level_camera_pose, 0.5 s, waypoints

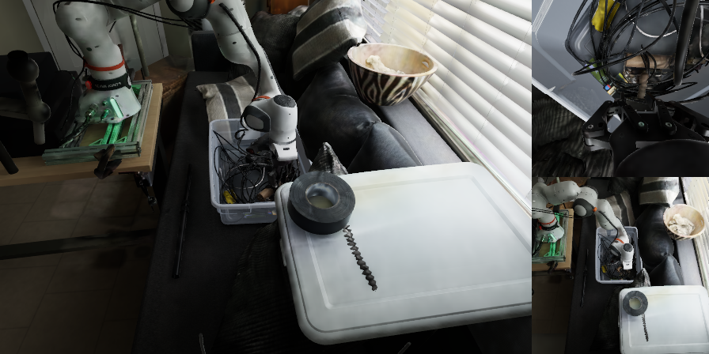R 50 833 913, -1 100 -3, 56 3 83, 50. Camera 624, 0 66 75, 100 0 0
R512708478499600497556503583050

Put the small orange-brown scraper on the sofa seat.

R515711479500600499559500581050
